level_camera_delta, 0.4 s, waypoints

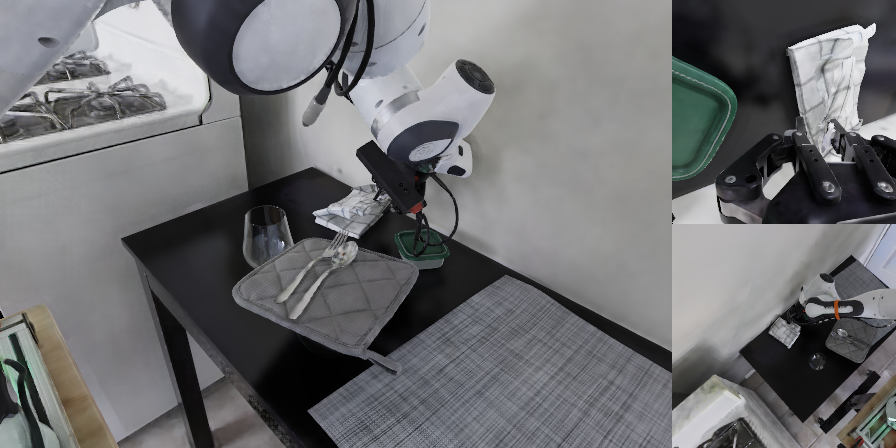R 107 453 770, -27 86 44, -59 -51 63, 26. Camera 510, 1 55 84, 100 -2 0

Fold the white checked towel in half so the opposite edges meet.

R500470480499500499499
